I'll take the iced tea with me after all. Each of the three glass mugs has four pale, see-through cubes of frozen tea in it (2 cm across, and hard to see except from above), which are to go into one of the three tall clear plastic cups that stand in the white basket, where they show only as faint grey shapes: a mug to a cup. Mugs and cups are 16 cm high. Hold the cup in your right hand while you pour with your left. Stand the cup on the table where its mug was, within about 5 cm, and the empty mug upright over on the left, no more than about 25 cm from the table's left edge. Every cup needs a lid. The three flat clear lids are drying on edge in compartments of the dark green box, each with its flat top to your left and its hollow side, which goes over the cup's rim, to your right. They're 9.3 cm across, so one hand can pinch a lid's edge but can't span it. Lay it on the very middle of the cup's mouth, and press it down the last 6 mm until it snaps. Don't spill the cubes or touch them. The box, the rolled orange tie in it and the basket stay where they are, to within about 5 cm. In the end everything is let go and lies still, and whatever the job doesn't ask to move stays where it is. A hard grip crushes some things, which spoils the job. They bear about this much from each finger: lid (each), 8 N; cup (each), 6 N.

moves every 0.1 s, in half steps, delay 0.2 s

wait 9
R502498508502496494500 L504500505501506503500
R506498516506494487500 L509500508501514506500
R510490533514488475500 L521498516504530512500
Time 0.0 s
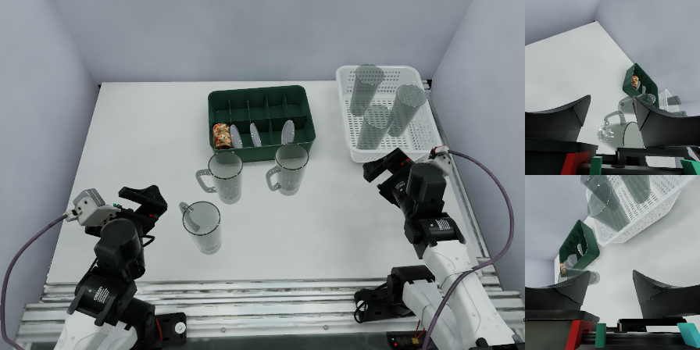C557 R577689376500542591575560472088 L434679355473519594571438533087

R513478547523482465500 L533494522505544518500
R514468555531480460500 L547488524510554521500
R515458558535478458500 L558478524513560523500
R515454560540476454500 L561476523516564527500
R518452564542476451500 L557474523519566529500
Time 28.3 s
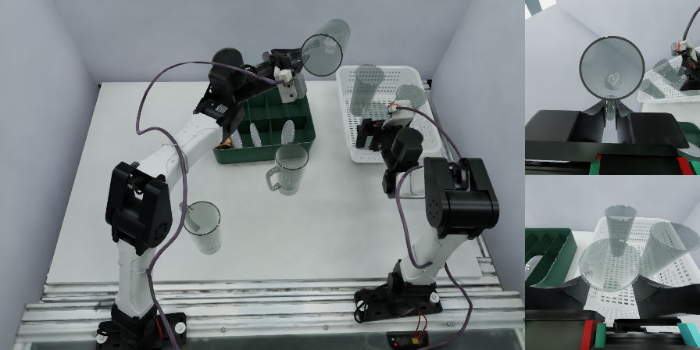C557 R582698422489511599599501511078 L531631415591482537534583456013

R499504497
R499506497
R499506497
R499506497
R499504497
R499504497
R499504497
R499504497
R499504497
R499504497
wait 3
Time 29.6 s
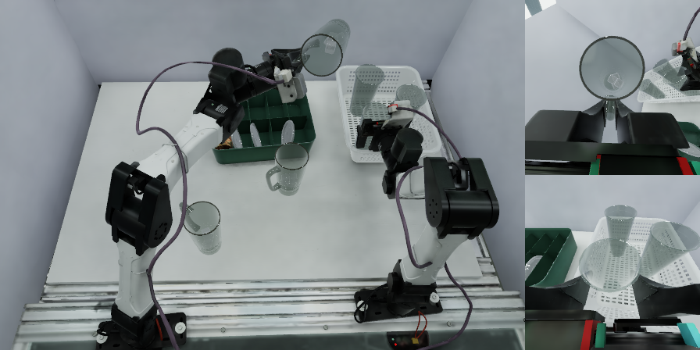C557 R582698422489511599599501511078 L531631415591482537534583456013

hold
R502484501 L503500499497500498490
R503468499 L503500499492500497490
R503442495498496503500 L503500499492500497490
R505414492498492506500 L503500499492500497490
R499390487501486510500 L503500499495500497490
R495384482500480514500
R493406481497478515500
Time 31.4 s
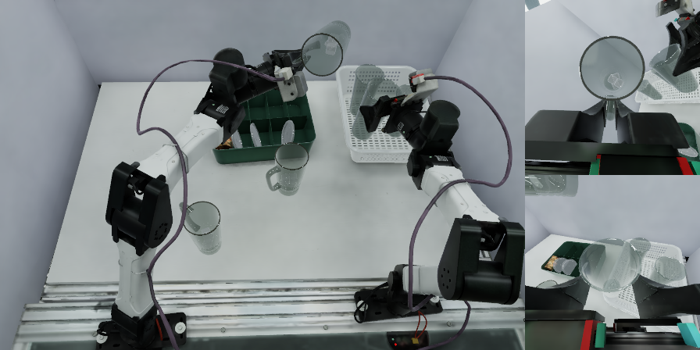C557 R573664411462508592592511537078 L532631415591482537535581453013

R413446455497462508500
R414454456496464507500
R412460456495464504500
R413462457495464504500
R418464461496466502500
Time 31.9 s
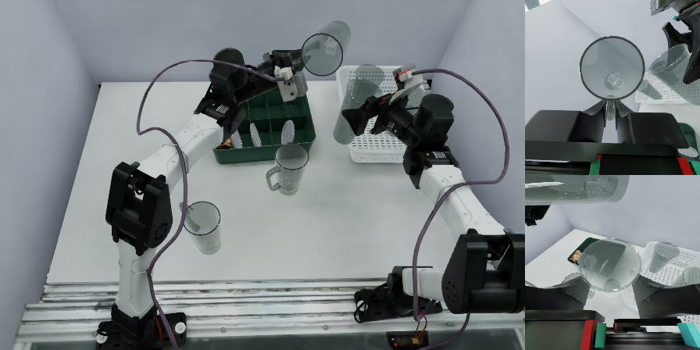C557 R558659404444510582583515554078 L532631415591482537535581453013

R417468462498468503500
R421472467496470502500
R440476475498476503500
R447476482498478503500
R457478486499482502500
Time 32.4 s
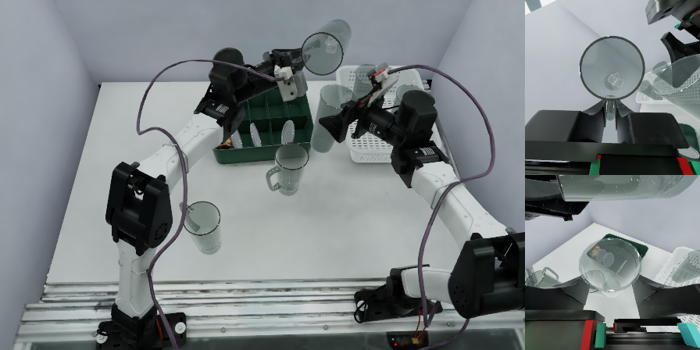C557 R542657397429512570570517569078 L531630415591481537536581454013

R460476488499484502500
R463468487502486504500
R471464490505488503500
R476462494505490503500
R481462497505490503500
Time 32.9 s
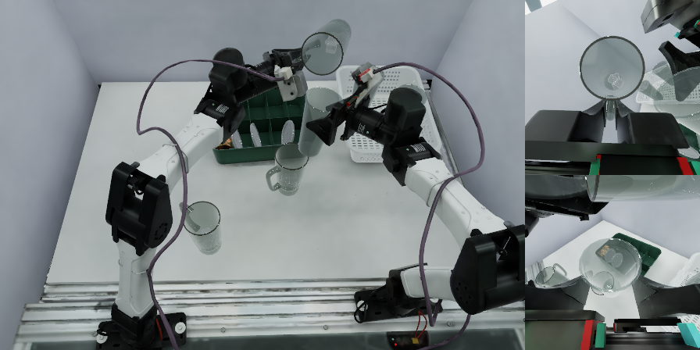C557 R535657395423513563564518574078 L531630415591481537536581454013

R487460498507492504500
R492460497507494504500
R493456496508494505500
R493450496509494504500
R493450496509494504500
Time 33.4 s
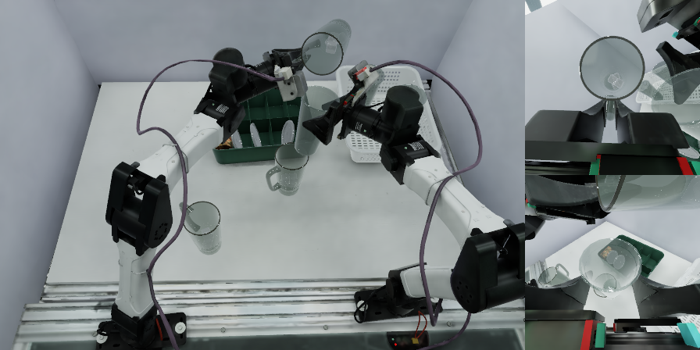C557 R533656395422511561563518576078 L531630415591481537536581454013

R493454496509494504500
R494462494507494504500
R494468494505494503500
R494468494505496503500
R494468494505496503500
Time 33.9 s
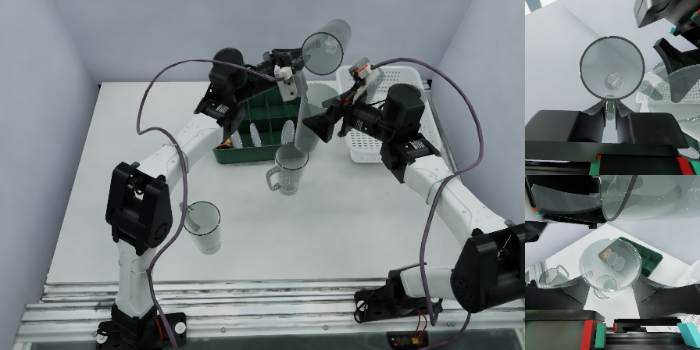C557 R533654395422510561562517576078 L531630415591481537536581454013

R496470495505496503500
R496478495
R498490496
R499496497
hold
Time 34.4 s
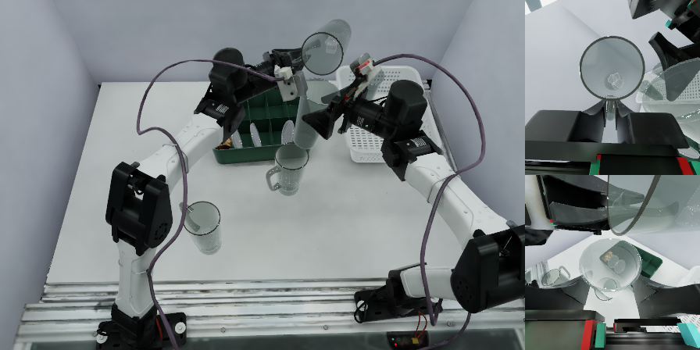C557 R532650395420507560560515578078 L531630415591481537536581454013

hold
hold
hold
hold
hold
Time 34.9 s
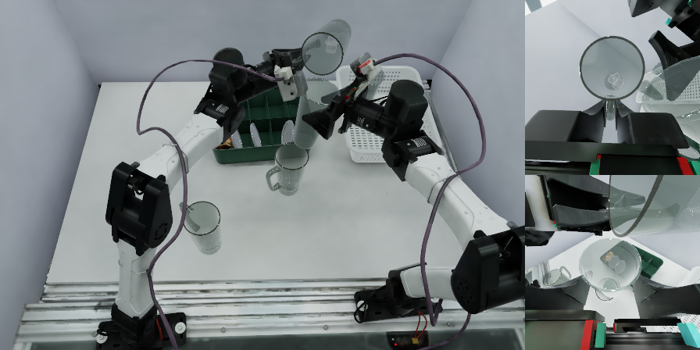C557 R532649394420507560560515578078 L531630415591481537536581454013

R504506501 L501502498503500502490
R506510499 L501500498507500504490
R508514498 L502496497522500510490
R509520497 L502494494537500517490
R507522497 L503492492541500517490
R508526498 L503492492541500517490
R507526500 L503492492537500517490
R508524503 L502492494533498515490
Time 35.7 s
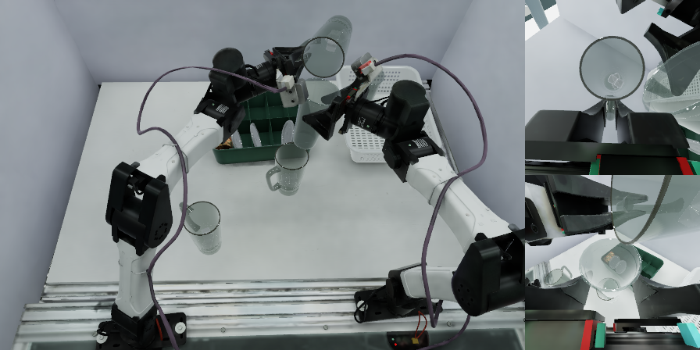C557 R532649393420506559559515579078 L532629414592482534530589467013

R508522503 L502494494532498514490
R508522503 L502494494530498513490
R508520503 L503494492528500511490
R507512504 L503494492527500510490
R503502502 L503496492525500509490
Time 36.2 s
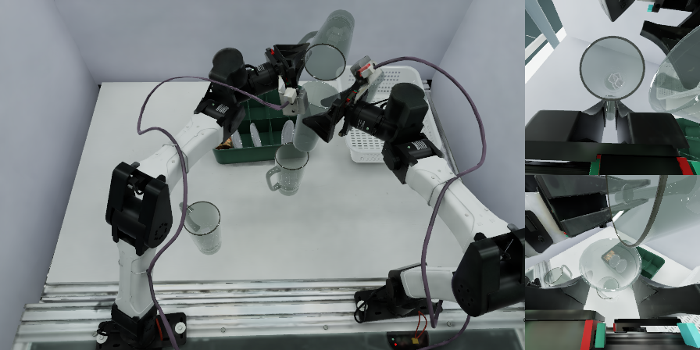C557 R532651393420507559559516579078 L532628414593482531523596486013

L503496492525500509490
L503496492525500509490
L503496492525500509490
L503496492525500509490
L503496492525500509490
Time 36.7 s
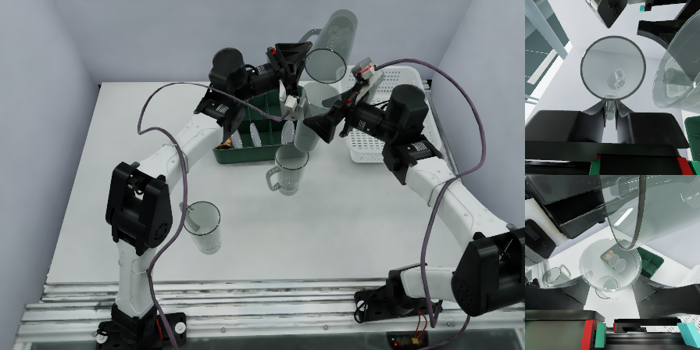C557 R533651393420507559560515579078 L532626412594483528518598500013

L503496492525500509490
L503496492525500509490
L503496492525500509490
L503496492525500509490
L503496492528498509490
